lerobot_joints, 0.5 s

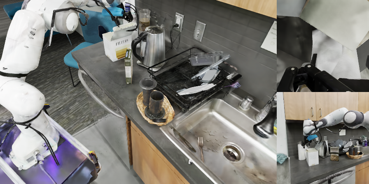R joints 7 39 8 -69 -17 124 6, 804 136 300, 31 -9 -95, -20 97 -16, 87. Camera -109 -656 851, 57 43 -70, 59 -80 0
{"j1.pos": 6.8, "j2.pos": 39.1, "j3.pos": 7.7, "j4.pos": -68.8, "j5.pos": -16.7, "j6.pos": 123.8, "j7.pos": 5.7, "grip.pos": 98}

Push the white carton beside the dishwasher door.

{"j1.pos": 6.3, "j2.pos": 41.3, "j3.pos": 7.7, "j4.pos": -73.2, "j5.pos": -17.1, "j6.pos": 129.5, "j7.pos": 6.2, "grip.pos": 99}
